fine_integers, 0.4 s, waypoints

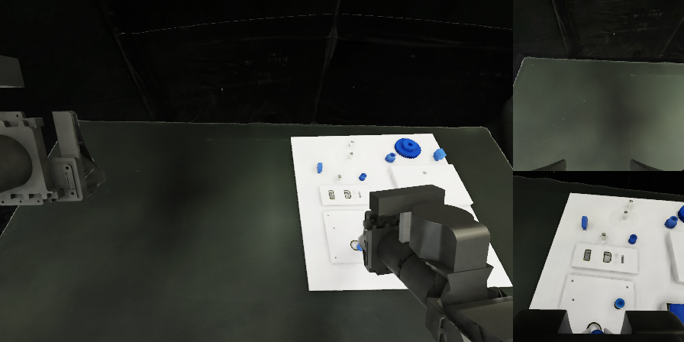R 296 -211 56, 75 9 -66, 13 -99 1, 13. L 330 253 234, 75 0 -67, 1 -100 1, 73. Camera 136 -12 539, 56 1 -83, 0 -100 -2
29606,-21118,5561,-28137,-1847,-12759,1314,33033,25295,23399,28635,175,12809,7267

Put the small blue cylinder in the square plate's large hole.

29550,-20899,5558,-28172,-2000,-12693,0,33028,25299,23376,28642,175,12797,7266
